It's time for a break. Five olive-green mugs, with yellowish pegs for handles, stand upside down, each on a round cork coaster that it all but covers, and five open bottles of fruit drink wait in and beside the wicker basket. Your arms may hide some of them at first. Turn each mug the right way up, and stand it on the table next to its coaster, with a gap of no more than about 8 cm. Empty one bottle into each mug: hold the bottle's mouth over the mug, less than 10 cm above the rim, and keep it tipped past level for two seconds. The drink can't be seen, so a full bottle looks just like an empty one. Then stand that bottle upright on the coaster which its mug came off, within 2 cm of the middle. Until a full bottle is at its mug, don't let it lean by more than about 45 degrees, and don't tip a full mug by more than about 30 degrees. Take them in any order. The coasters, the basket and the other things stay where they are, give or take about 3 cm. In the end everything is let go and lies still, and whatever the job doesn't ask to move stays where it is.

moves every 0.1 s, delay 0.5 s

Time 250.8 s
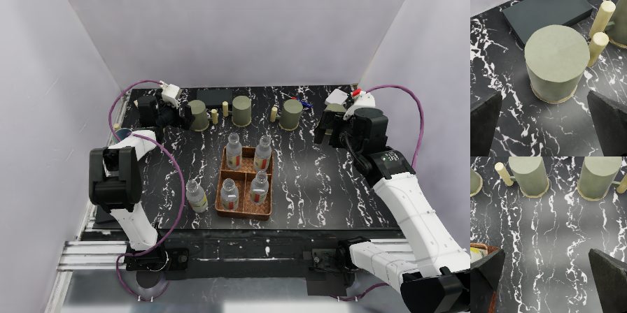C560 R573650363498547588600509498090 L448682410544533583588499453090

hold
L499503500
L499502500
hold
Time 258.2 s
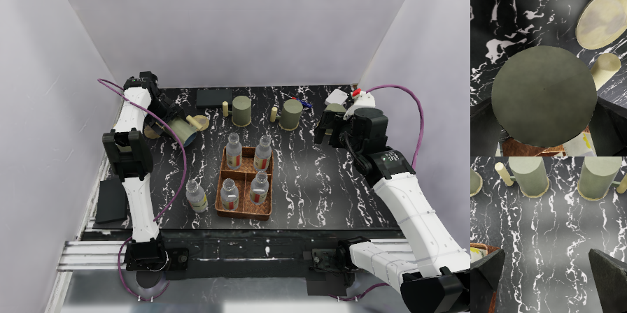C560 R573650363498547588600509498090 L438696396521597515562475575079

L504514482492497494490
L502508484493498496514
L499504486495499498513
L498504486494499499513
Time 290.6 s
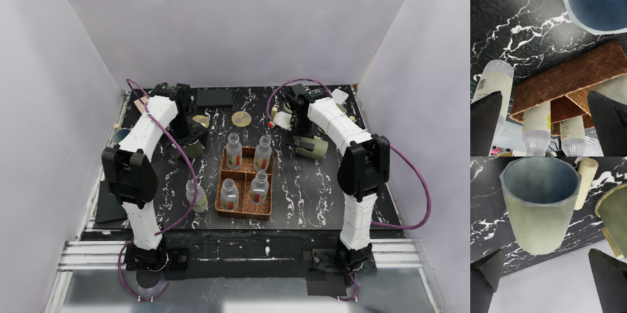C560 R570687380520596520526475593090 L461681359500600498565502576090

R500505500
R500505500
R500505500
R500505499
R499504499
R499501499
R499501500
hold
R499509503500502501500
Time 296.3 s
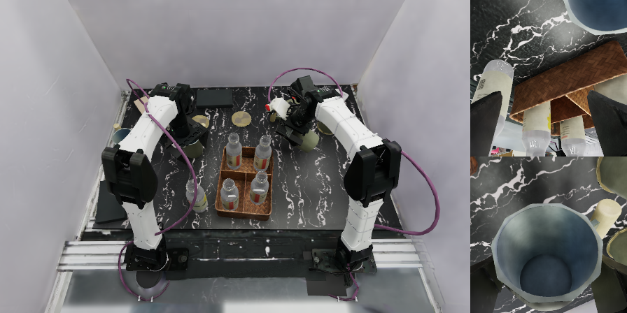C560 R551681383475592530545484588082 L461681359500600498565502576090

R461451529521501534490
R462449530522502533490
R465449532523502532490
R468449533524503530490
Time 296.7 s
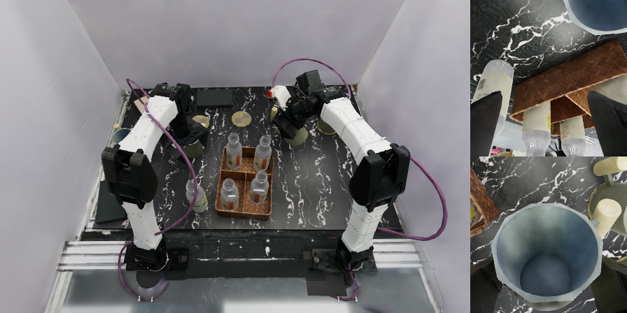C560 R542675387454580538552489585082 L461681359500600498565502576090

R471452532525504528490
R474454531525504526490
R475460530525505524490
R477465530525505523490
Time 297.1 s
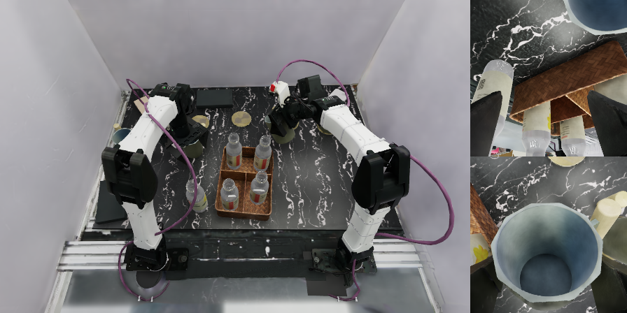C560 R534676392439564546558498581082 L461681359500600498565502576090

R480477530524505521490
R482491529522506518490
R486504526519506515490
R490508523518506513490
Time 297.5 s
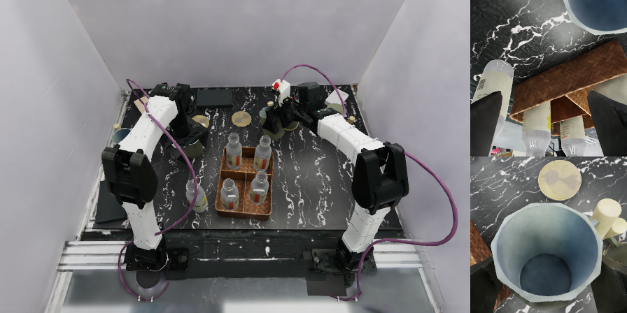C560 R529676398432548556565503576082 L461681359500600498565502576090

R492494519518505510490
R493485517518504509490
R494479515518502507490
R494479514518501507490
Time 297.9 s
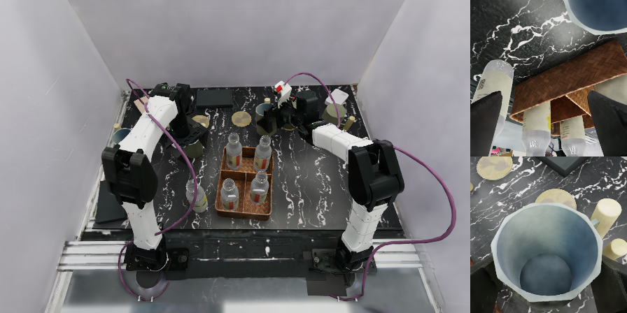C560 R525683403430533564569506572082 L461681359500600498565502576090

R495481512515501505490
R495485509513501504490
R495484508512501504490
R495485508512500504490
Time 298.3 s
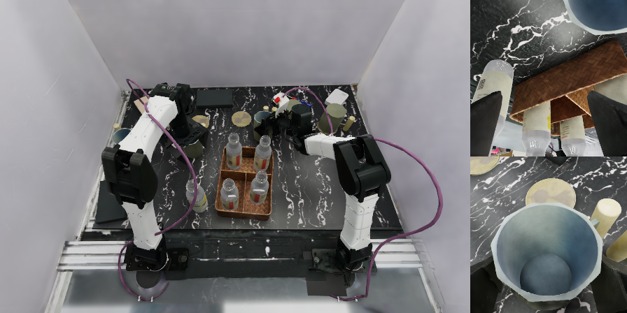C560 R525692405432528568572507569082 L461681359500600498565502576090

R496488507511500503490
R496489506510500503490
R497492505509500502490
R497494504508500502490
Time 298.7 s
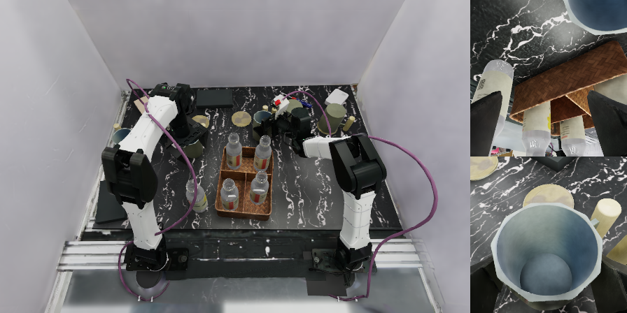C560 R524694406432524569572506569082 L461681359500600498565502576090

R497497504507500502490
R497497503506500501514
R497496503505500501510
R498496502504500501510
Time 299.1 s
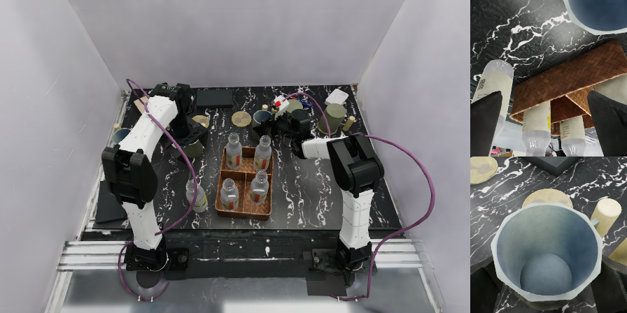C560 R524694406431520570572504570082 L461681359500600498565502576090

R498495502504500501500
R498494502505500501500
R498494502505500501500
R499494502504500501500
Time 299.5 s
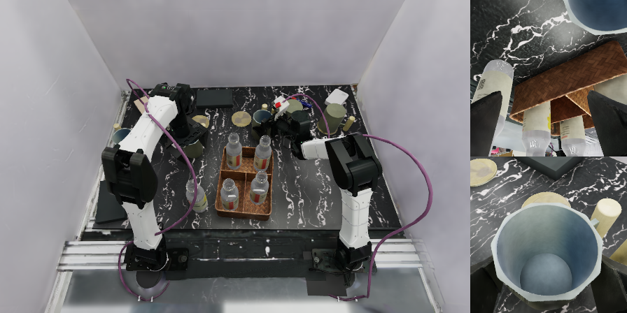C560 R524694407431518570572503570089 L461681359500600498565502576090

R499494502504500500500
R499495502
R500496501
R500498501
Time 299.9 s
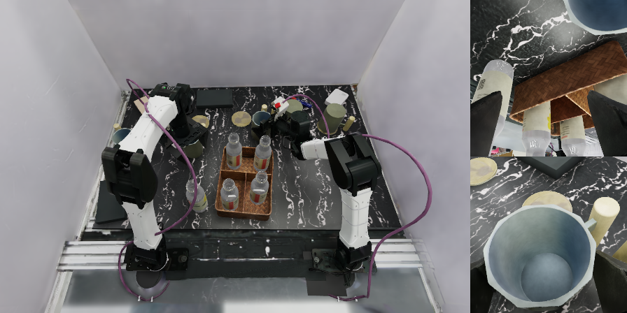C560 R523694407431517570572503570090 L461681359500600498565502576090

hold
hold
hold
R504490497
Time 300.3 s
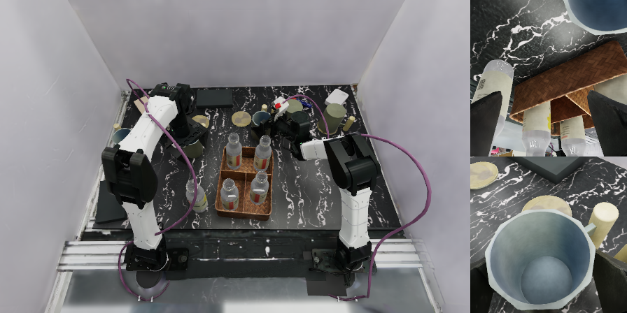C560 R523693407430515570571502570090 L461681359500600498565502576090

R507480494
R511469490
R513455487
R516442487502501501500
R521441489502503501500
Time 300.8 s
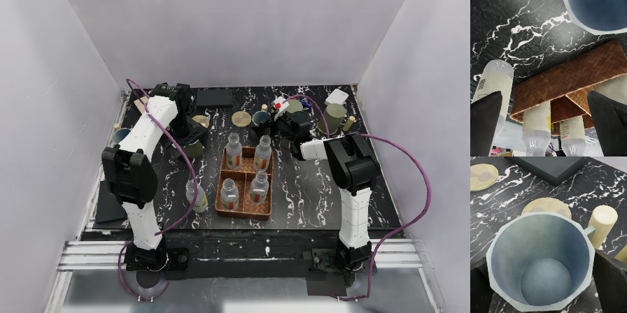C560 R523693407431515570571501570090 L461681359500600498565502576090

R532456493500506500500
R540472496497509498500
R545487499494511497500
R549493501494512497500
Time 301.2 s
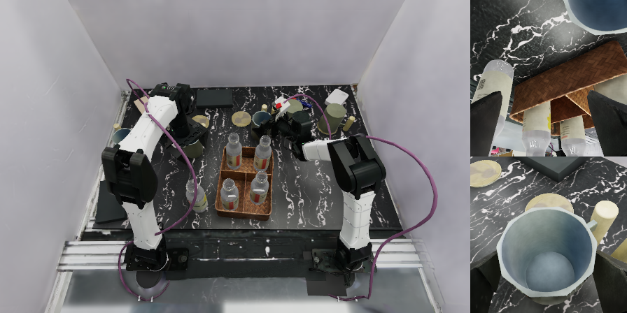C560 R524687404431516570571501570090 L461681359500600498565502576090

R549493502494513497500
R549492502495513497500
R548491503495513497500
R544491503495511497500
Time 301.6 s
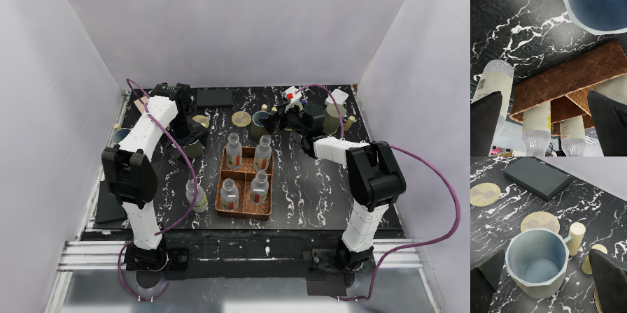C560 R533675404436514575576500565090 L461681359500600498565502576090

R535492501496509498500
R529493502497508498500
R523490503498506499500
R521488504499506499500
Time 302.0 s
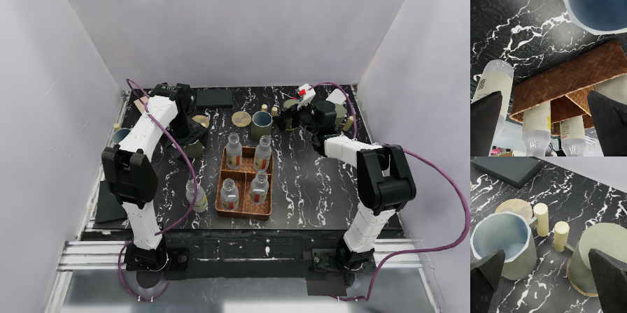C560 R547676406446520582584501555090 L461681359500600498565502576090

R520487505499505499500
R517484505500505499500
R512484507501503500500
R509484509502503500500
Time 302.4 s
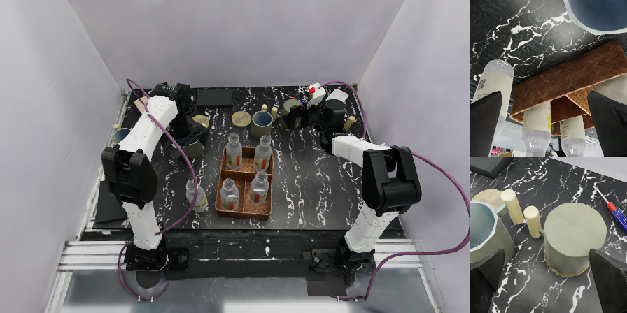C560 R556679407454526585588501548090 L461681359500600498565502576090

R508484511503503500500
R508488512502503500500
R507490511
R506491510
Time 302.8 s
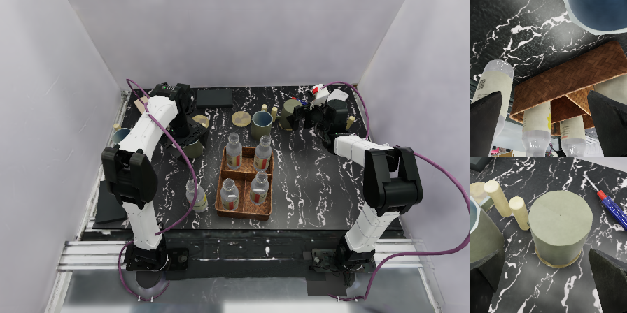C560 R560681407458529586590502544090 L461681359500600498565502576090

R506491508
R506490508
R506489507
R505491506
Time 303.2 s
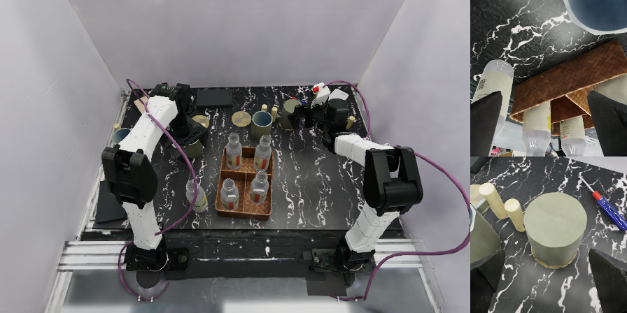C560 R560680408459529587591501542090 L461681359500600498565502576090

R503496503
hold
R499502499
R499502499
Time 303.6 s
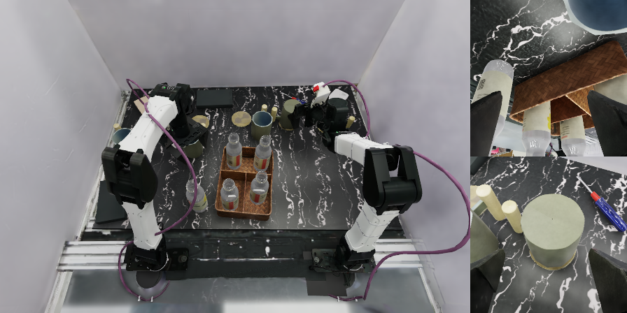C560 R561679410460528587591501541090 L461681359500600498565502576090

hold
hold
hold
hold
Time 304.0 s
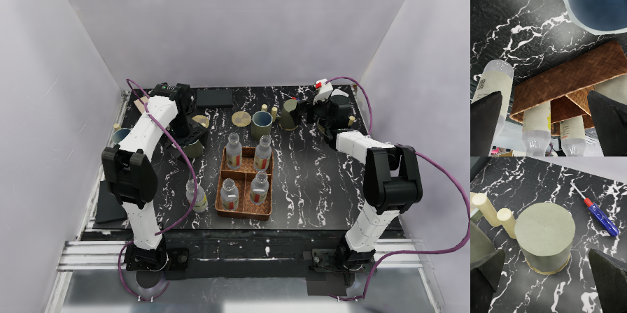C560 R562677411461527588591501541090 L461681359500600498565502576090

hold
R496508506
R493516511
R490522518
R488521520
R488512520504501501500
R487503518505500501500
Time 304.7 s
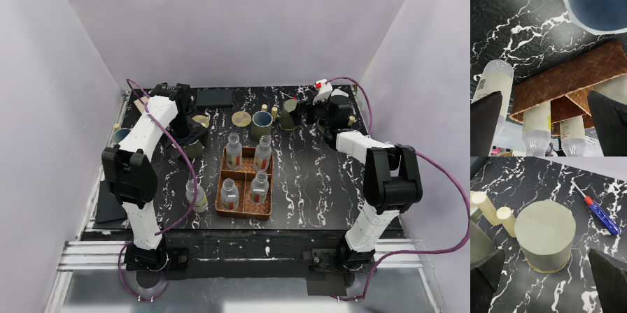C560 R562678411461528588591501541090 L461681359500600498565502576090

R489497516506500501500
R491495515506500501500
R492495513505501501500
R492496509504501501500
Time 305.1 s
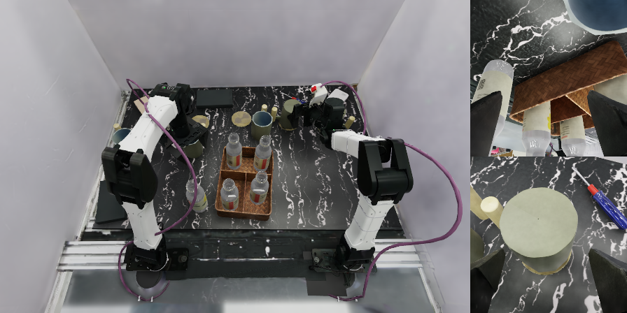C560 R562689415461533586592502540090 L461681359500600498565502576090

R493496508504501501500
R494497508504501501500
R493497510504500501500
R493498510504500501500
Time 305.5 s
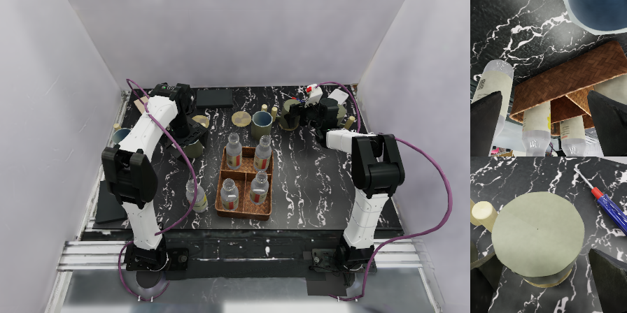C560 R560692419461531587591502541090 L461681359500600498565502576090

R494496507504500501500
R495494505504500501500
R495492504504500501500
R495491504504500501500
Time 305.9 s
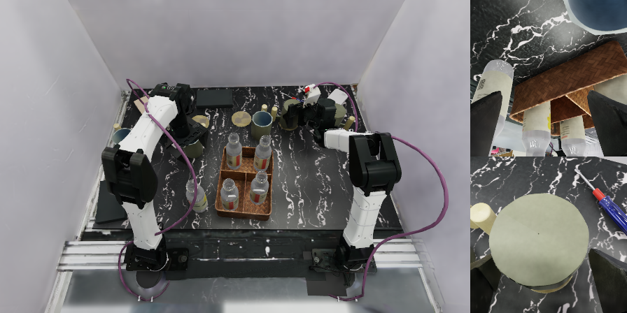C560 R559693420461531587592501540090 L461681359500600498565502576090

R495491503504500501500
R495491503504500501500
R496492503503500501500
R496494502
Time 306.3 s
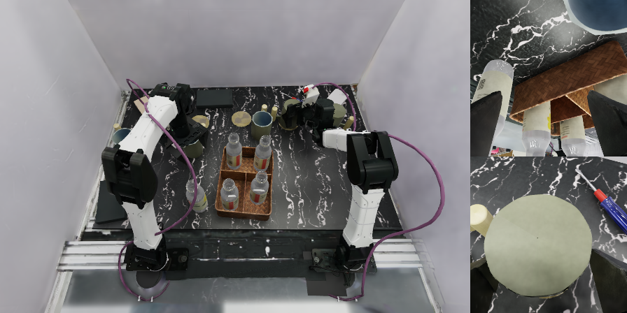C560 R559695421461531587592502540090 L461681359500600498565502576090

R498497501
hold
hold
hold
hold
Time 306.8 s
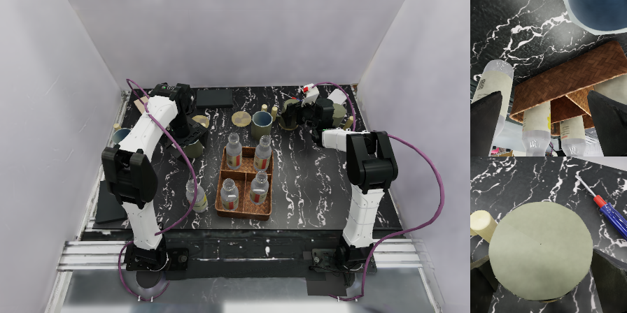C560 R558693422461528588591501540090 L461681359500600498565502576090

R501501499500500500460
R501501500500500500460
R501501499500500500460
R501501499500500499460
R501501499500500499460
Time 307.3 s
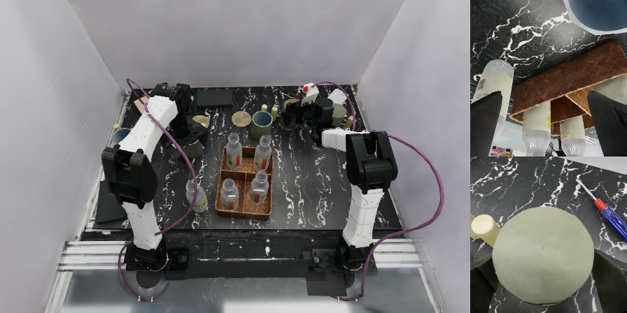C560 R557692422461528588592501540090 L461681359500600498565502576090

R501501499500500500460
R501490499
R501479500
R501467498498501500490
